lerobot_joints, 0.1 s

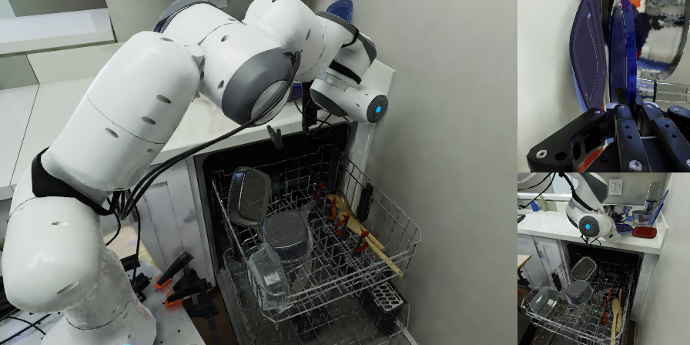R joints -12 44 25 -87 79 126 -34, 753 289 87, 26 94 -24, 7 23 97, 8. Camera 50 -420 547, 45 63 -64, 81 -59 -1
{"j1.pos": -12.1, "j2.pos": 43.9, "j3.pos": 25.1, "j4.pos": -87.2, "j5.pos": 78.8, "j6.pos": 125.6, "j7.pos": -34.0, "grip.pos": 9}

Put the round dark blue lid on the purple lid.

{"j1.pos": -10.0, "j2.pos": 46.3, "j3.pos": 25.6, "j4.pos": -84.3, "j5.pos": 79.2, "j6.pos": 127.2, "j7.pos": -33.7, "grip.pos": 0}
